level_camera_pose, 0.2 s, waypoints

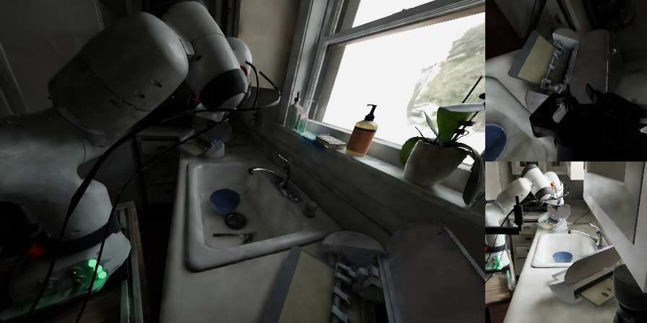R -166 224 974, -24 70 67, 30 -61 74, 44. Camera 441, 5 42 91, 99 -11 0
R459556494476570567530439574044

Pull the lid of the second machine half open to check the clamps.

R459542496491578562554452569063
